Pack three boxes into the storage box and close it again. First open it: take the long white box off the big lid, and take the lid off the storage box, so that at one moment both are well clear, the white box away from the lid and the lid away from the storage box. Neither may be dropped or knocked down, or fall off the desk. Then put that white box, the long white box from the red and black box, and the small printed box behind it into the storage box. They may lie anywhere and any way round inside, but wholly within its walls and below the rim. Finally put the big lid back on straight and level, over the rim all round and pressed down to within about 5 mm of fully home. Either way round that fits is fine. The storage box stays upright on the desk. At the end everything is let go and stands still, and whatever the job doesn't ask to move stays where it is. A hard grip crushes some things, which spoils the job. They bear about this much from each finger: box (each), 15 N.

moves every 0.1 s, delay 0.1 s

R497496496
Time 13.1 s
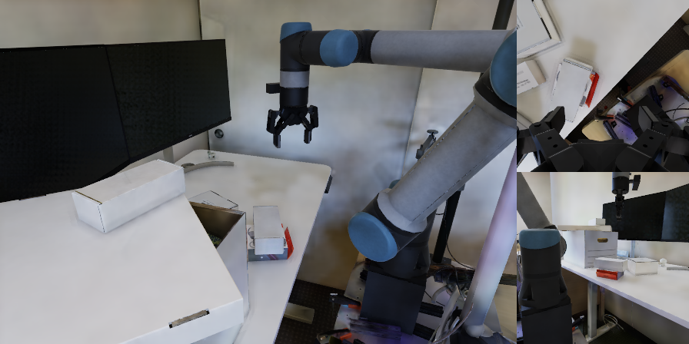C524 R525573459502600498592499538085

R494492493
R487481483
R482473476
R473462465
R469458460
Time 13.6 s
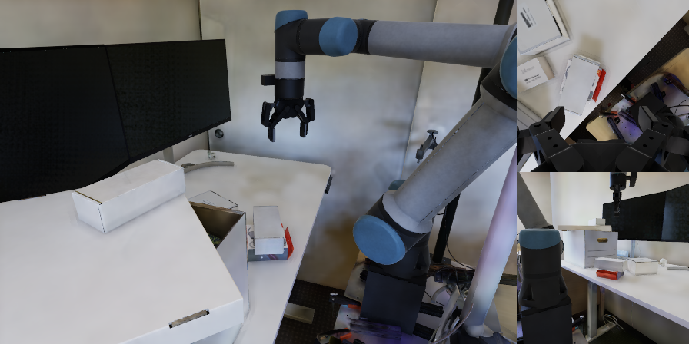C524 R519563452501600499592499538085

R465456455499502500500
R465458454499503500500
R463462451500505500500
R461466450500506500500
R459472448500509501500
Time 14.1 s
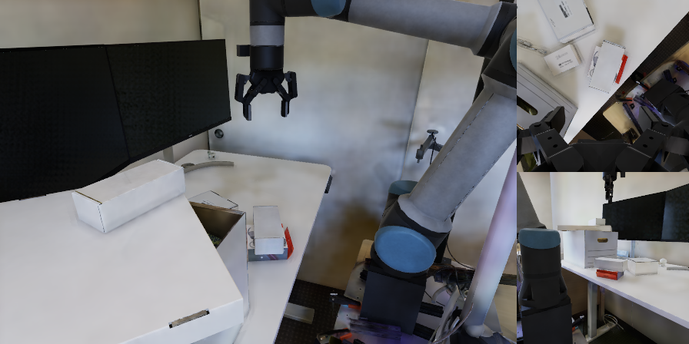C524 R502544431500600499594500533085

R458475448500511501500
R457482445500514502500
R455485444500515502500
R455493444500518503500
R454496444500519503500
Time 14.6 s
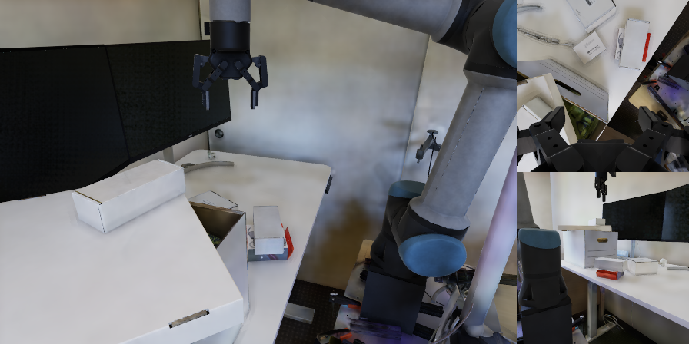C524 R483535407496600499599504513085

R454500444500521503500
R453501444500521503500
R454502445501521502500
R454502446501521502500
R461502453501518502500
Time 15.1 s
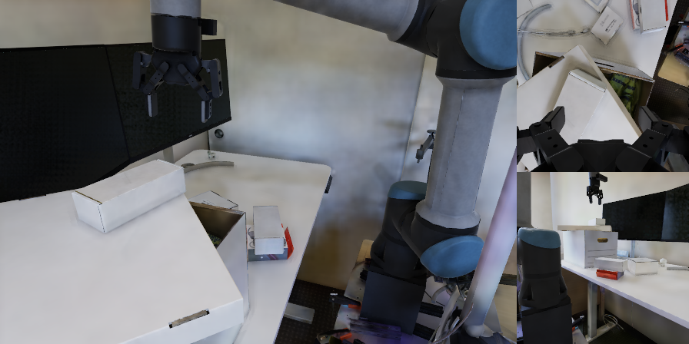C524 R462535383491600502598509481085

R467503460500515502500
R479503474500510501500
R485503482500507501500
R494503492501503500500
R497502496
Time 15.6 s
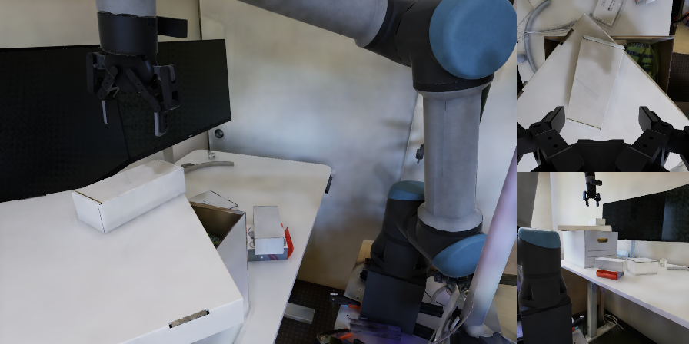C524 R452535371489599504593512465085

R500502500
R500502500
R500503500
R500502500
R501502500
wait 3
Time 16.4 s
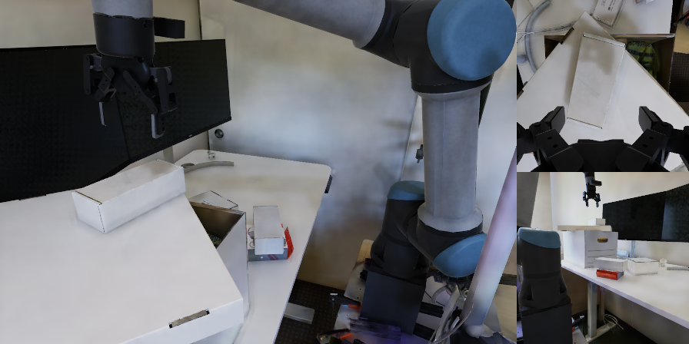C524 R452535371489599504593511466085

hold
R499504501500502500500
R497507503500504500500
R492516507500511500500
R488522510499515500500
R486529512499518500500
R486530512500516500500
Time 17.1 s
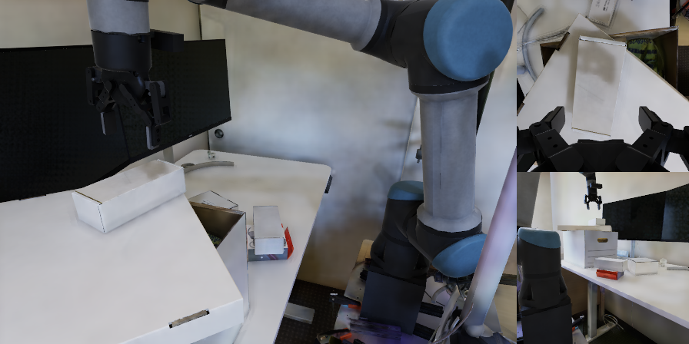C524 R448542373490599505587511451085

R490531508500511500500
R494531505500506500500
R497531502
R498529502
R498527502
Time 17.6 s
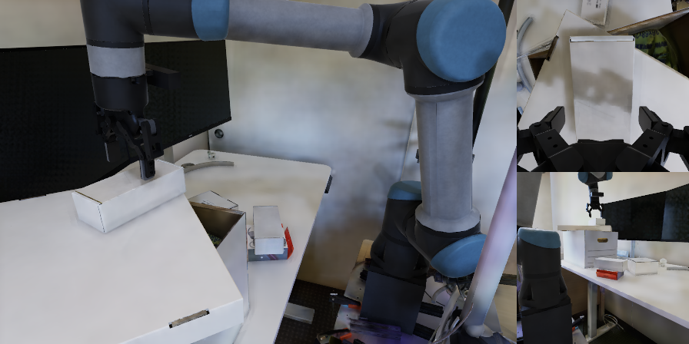C524 R446556375491599506581511443085

R499527502
R499521502
R499517502
R499507502
R499502501
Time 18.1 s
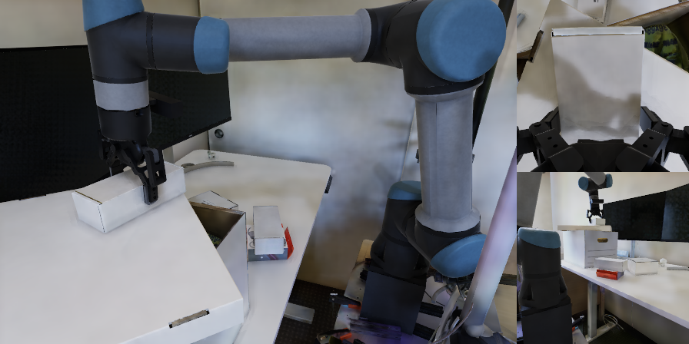C524 R446566375491599506581511443085

R499498501
R500498501
R500498501
R499498501
R499498501
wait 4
R500500500500500500491
R500499500500500500491
R500499500500500500491
hold
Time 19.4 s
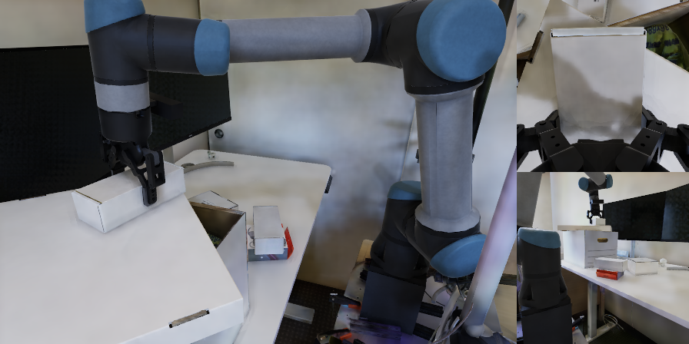C524 R445566376491599506581511442076

R500495500
R500490500
R503478503500499500500
R505471505500498500500
R514472515500494500500
R521480522500491500500
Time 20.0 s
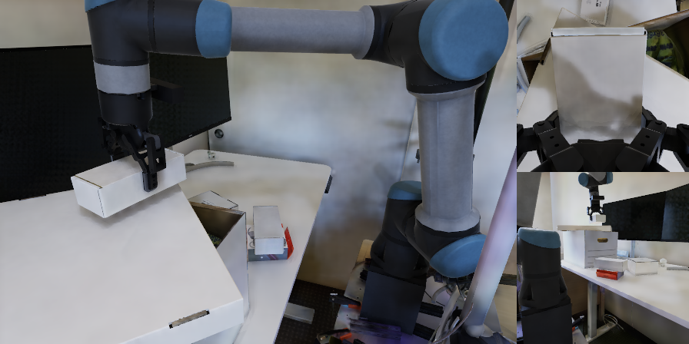C524 R447557377491599506582511444076

R534491535500487499500
R540496542500484499500
R547500549500481499500
R549500551500480500500
R550500552500480500500
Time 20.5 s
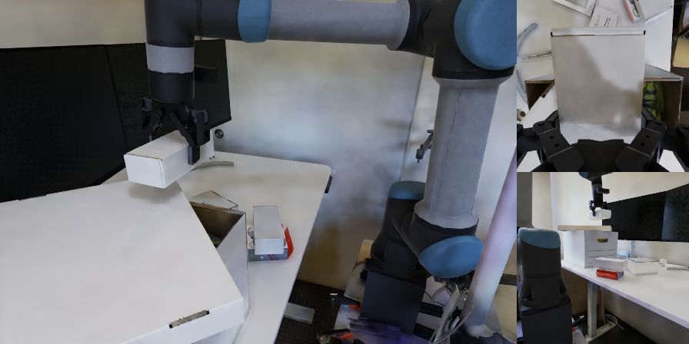C524 R465555396491599504594510467076

R550500553499480499500
R549504553499480499500
R549508552500481499500
R546523548500484499500
R542534543500487499500
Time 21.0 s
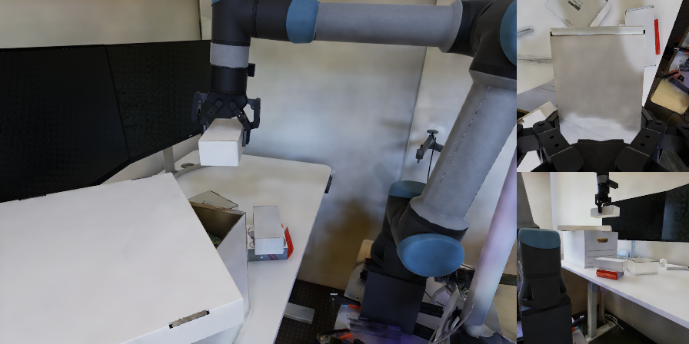C524 R487557420491600501599509496076

R534551535499493499500
R528558529500496500500
R522566523
R521567521
R519566520
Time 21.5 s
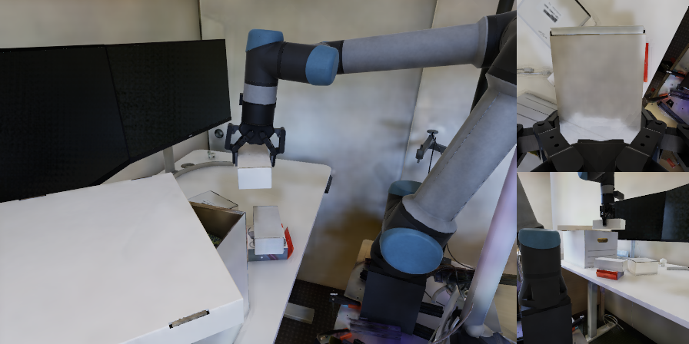C524 R500583433491600500600509503076

R519563520
R516554517
R514546513
R509531508
R507522505
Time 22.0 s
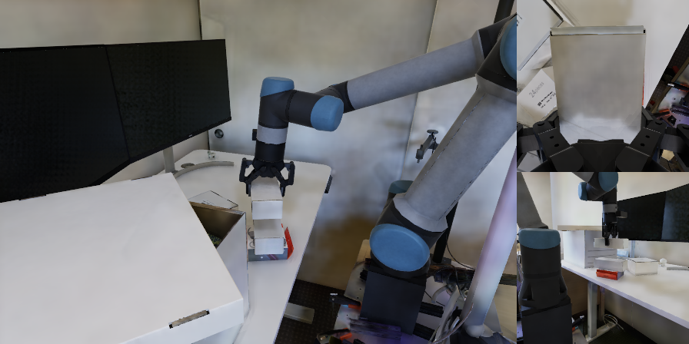C524 R506605440491600500600509503076

R503510502
R502506501
R501502500
hold
R501502499
R500502499
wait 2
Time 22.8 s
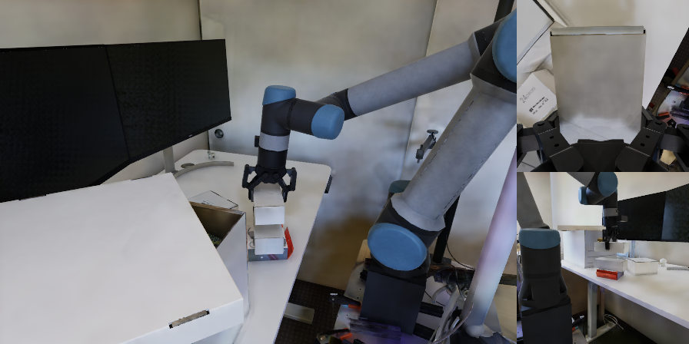C524 R507607441491600500600509503076

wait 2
R500507500
R500514500
R500521500
R500523500
R501520500
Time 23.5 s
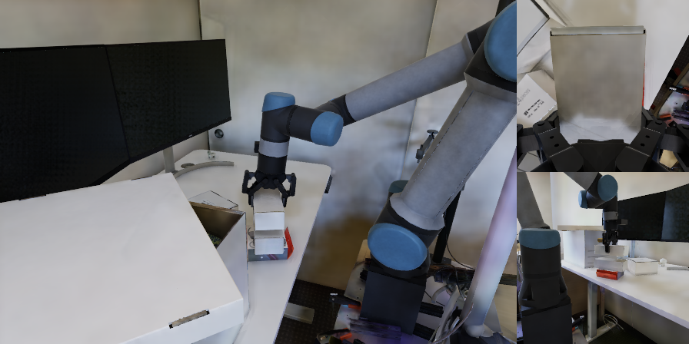C524 R507613441491600500600509503076

R501516500
R500508500500500500509
R500505500500500500509
R500501500500500500509
hold
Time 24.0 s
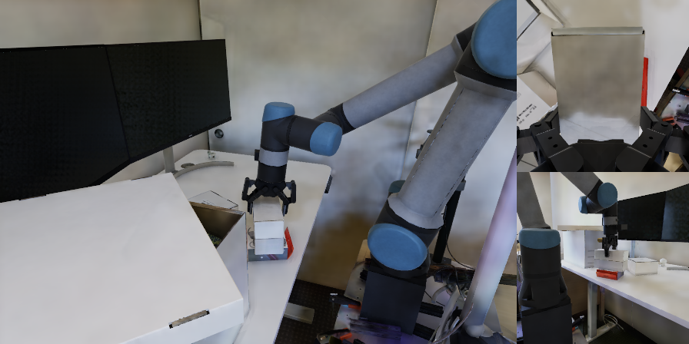C524 R507617441491600500600509503085

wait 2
R500494500
R500488500
R500472500
R499460500
R495452500498495503500
